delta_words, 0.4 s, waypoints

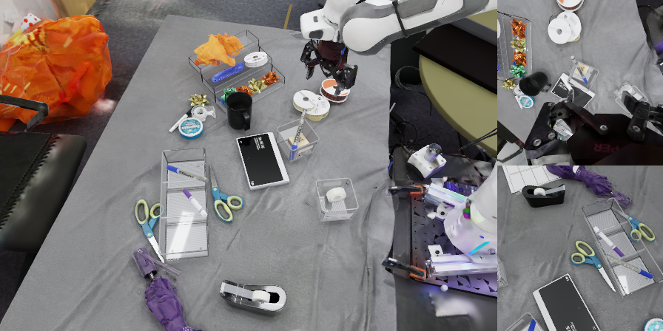R 195 747 773, -5 100 0, 73 4 -69, 88. Camera 1019, 0 82 57, 100 0 0

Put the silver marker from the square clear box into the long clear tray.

R left 22 down 121 away 68 tipaway 1 ccw 24 tipright 3
